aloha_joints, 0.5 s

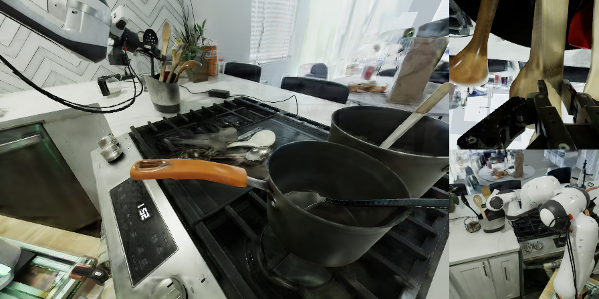R joints -8 5 -6 -114 -84 165 90, 715 -162 218, 72 -46 -51, 51 86 -6, 22. Camera -50 -633 311, 80 22 -55, 24 -97 -3
[-0.148, 0.087, -0.099, -1.998, -1.466, 2.879, 1.571, 0.25]

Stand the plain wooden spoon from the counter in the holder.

[-0.152, 0.078, -0.103, -2.027, -1.499, 2.900, 1.624, 0.00]
